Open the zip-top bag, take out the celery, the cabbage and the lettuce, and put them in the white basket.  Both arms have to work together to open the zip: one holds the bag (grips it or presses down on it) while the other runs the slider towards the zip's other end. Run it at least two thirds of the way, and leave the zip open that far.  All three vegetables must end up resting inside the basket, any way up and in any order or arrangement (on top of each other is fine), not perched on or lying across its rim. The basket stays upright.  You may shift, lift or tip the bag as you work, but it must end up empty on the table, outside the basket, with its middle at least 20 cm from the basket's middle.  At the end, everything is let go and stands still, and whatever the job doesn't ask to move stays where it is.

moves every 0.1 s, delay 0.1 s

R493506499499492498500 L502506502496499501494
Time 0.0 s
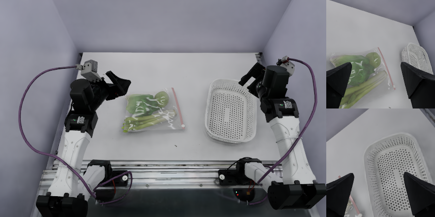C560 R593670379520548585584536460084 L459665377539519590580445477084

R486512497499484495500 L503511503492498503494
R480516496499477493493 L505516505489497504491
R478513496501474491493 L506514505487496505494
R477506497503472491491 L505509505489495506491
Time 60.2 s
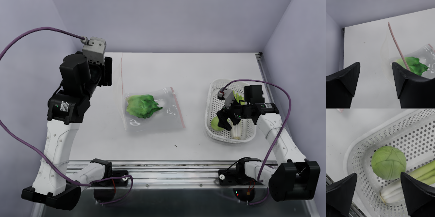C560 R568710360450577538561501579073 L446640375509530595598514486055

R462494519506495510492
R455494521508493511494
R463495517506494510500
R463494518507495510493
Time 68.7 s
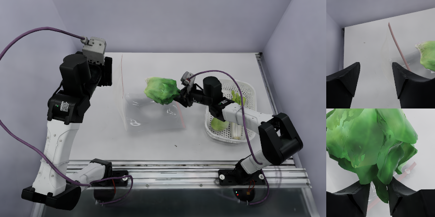C560 R517700384418532547548494587027 L446640375509530595598514486055

R554502494500522500490
R553503494500521500490
R555505493499521500490
R555507493498521500490
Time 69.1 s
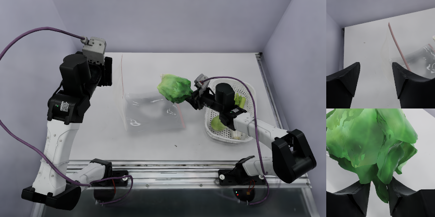C560 R531698383428530563564492577027 L446640375509530595598514486055

R554510492497521499490
R554512490496521499490
R555513489496521499490
R554515489496521499490
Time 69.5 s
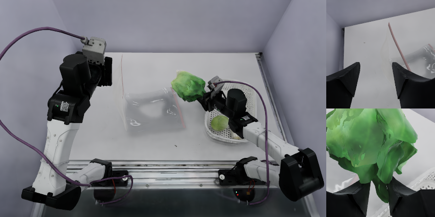C560 R546697381441528576577492563027 L446640375509530595598514486055

R555516489495521499490
R554517488495521499490
R553518488494521499490
R553519487494521499490
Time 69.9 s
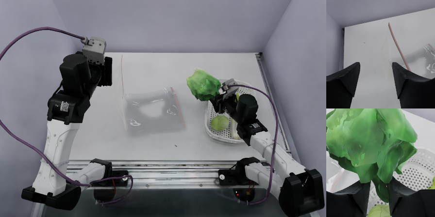C560 R561696379457527586588492546026 L446640375509530595598514486055

R552519487494520499490
R549520488494519499490
R536520489494514499490
R529520490494512500490
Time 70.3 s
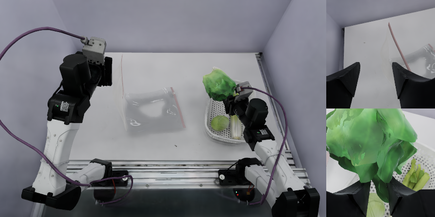C560 R575695377474527593596492528026 L446640375509530595598514486055

R526520490495510500490
R526519490495510500490
R524517491496509500490
R519516492496507500490
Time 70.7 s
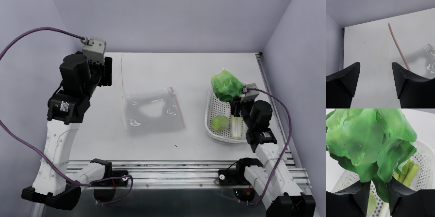C560 R582696376483528595598493519026 L446640375509530595598514486055

R516517492496506500490
R514517492496506500490
R513516492496505500490
R513515493496505500490
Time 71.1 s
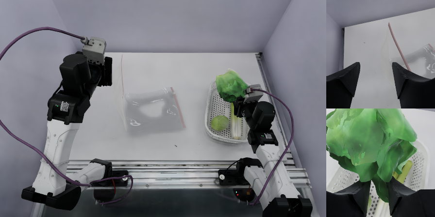C560 R586697375488528595599493514026 L446640375509530595598514486055

R513515493496506500490
R510515493496504500490
R507514494497503500490
R506514494497502500490
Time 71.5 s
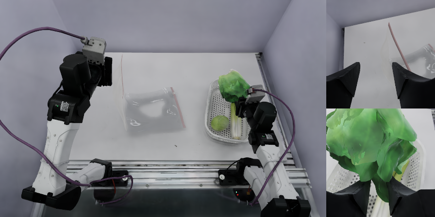C560 R588697375491529595599493511026 L446640375509530595598514486055

R504514495497502500490
R504514495497502500490
R504514495497502500490
R503512495497501500490
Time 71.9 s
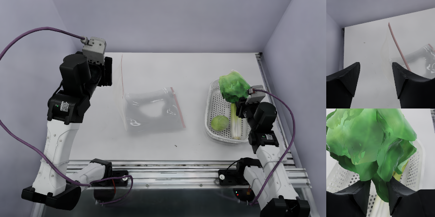C560 R589698374492530595599493511026 L446640375509530595598514486055

R503507497
R502503498
hold
hold
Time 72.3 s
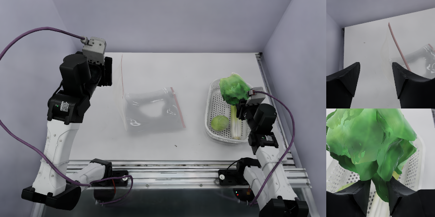C560 R590700373493532595599493509026 L446640375509530595598514486055

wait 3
R500515501495500500490
R499530502491500499490
R499531502490500500490
R499537502489500499490
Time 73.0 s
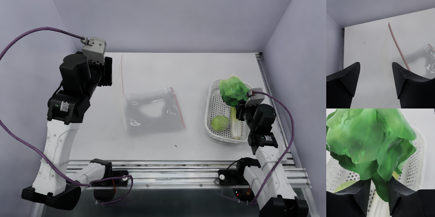C560 R590705373493536593599494509026 L446640375509530595598514486055

R500534504490500498490
R500525505494500498490
R499523506495499498490
R499517506497499498490
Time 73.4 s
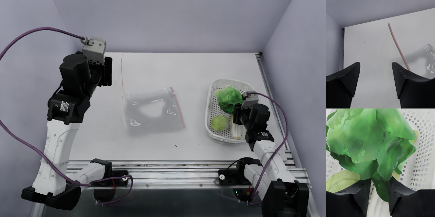C560 R590718372494550586599496509026 L446640375509530595598514486055

R498514507498499498490
R498512507
R498507506500499498490
R499505506502499498490
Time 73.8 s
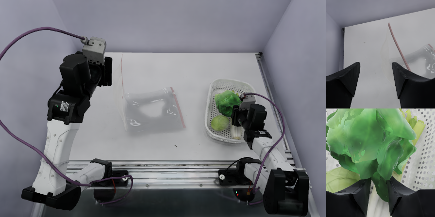C560 R590724372494555583599497510026 L446640375509530595598514486055

R499503507503499498490
R499504506503499498490
R498505506503499498490
R498505506503499498490
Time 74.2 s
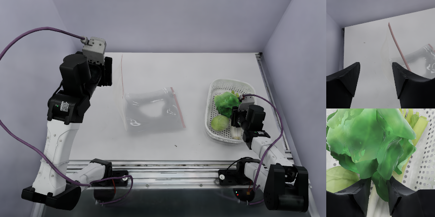C560 R590727372494556583599496510026 L446640375509530595598514486055

R498505505503499498490
R499504504
R499503502
R499502502
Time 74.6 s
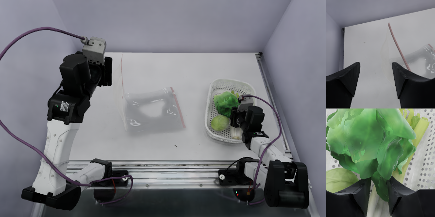C560 R590728373494554584599496510026 L446640375509530595598514486055

R499501502
R499502501
R499502501
hold
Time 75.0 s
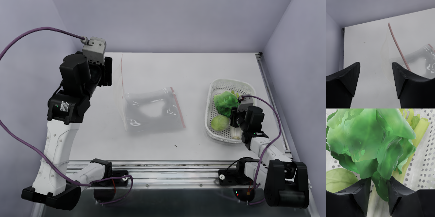C560 R590728373494553584599495510025 L446640375509530595598514486055

hold
hold
hold
hold
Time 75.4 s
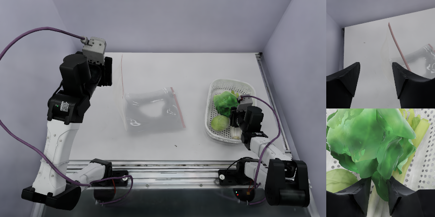C560 R590728374494553585599494510025 L446640375509530595598514486055

R500500500499500500519
R500500500499500500519
R500500500499500500518
hold
hold
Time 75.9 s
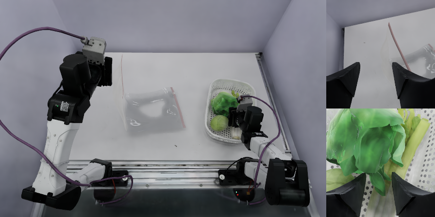C560 R590728373495553584599494510043 L446640375509530595598514486055

hold
hold
R501491488
R502483476
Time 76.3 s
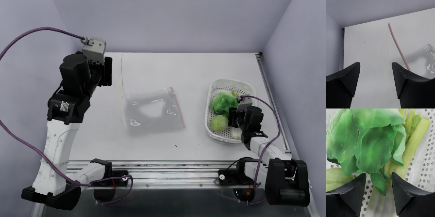C560 R590729373495554584599494510043 L446640375509530595598514486055

R503470466501500500512
R503464461501500500512
R503462456496500501537
R501457455493499502529
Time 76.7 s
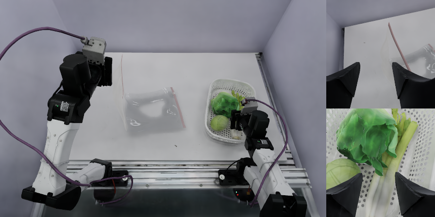C560 R591718365496548588599492509058 L446640375509530595598514486055

R499471465492498502521
R497490476492498502500
R495510485491497503500
R496512490493498503500
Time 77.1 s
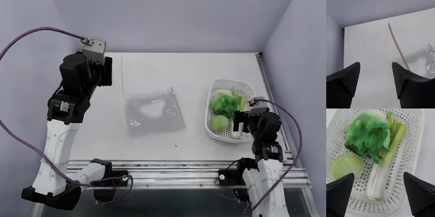C560 R592706357497549587599491508083 L446640375509530595598514486055

R497504495497498502500
R498501498
R498499500
R499497501
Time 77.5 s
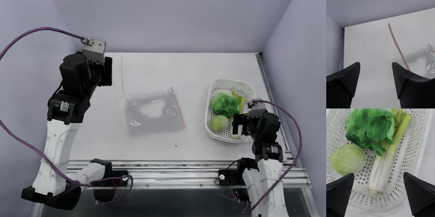C560 R591709355495553584599494510083 L446640375509530595598514486055

R499497501
R500497501
R500497501
R501497501
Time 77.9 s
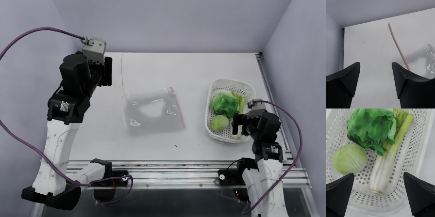C560 R591709355494553584599494511083 L446640375509530595598514486055

R501497501
R501497501
R500497501
R500497501
R500498501
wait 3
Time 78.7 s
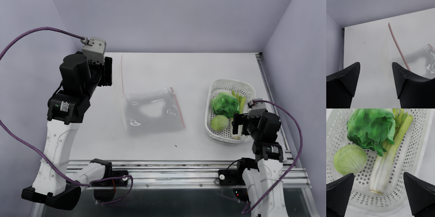C560 R591708355494553585599494511083 L446640375509530595598514486055

hold
hold
hold
hold
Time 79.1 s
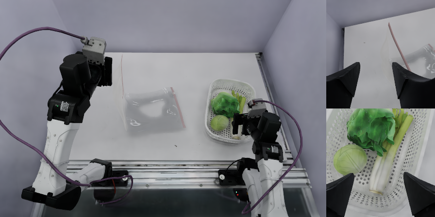C560 R591708355494553585599494511083 L446640375509530595598514486055

hold
hold
hold
hold
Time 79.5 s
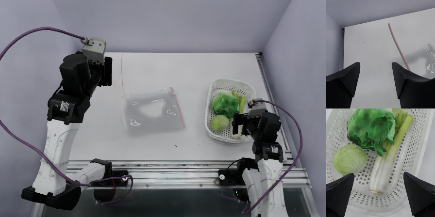C560 R591708355494553585599494511083 L446640375509530595598514486055

hold
hold
hold
hold
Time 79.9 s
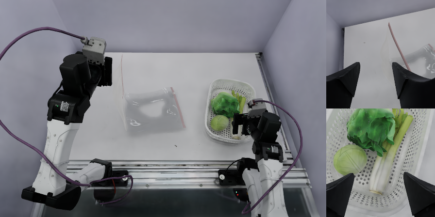C560 R591708355494553585599494511083 L446640375509530595598514486055

done
